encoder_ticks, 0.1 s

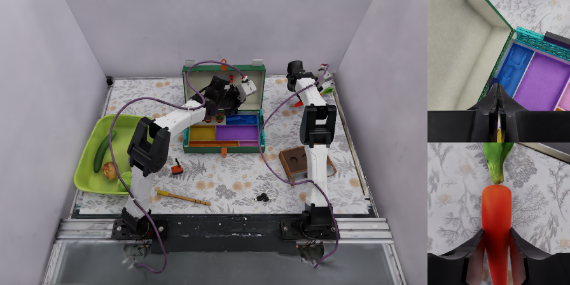R joints 0 150 133 -47 45 57, 579 -401 51, 32 -72 -62, -92 -39 -2, 27. L joints -36 121 98 -10 15 27, 461 -64 152, 50 -68 -53, -86 -44 -25, 0. Camera -209 11 972, 51 3 -86, 1 -100 -3
2052,3749,3557,1518,2565,2694,27,1639,3428,3161,1931,2224,2352,0

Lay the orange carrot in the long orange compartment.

2051,3728,3550,1514,2565,2693,1,1609,3437,3178,1978,2068,2196,0
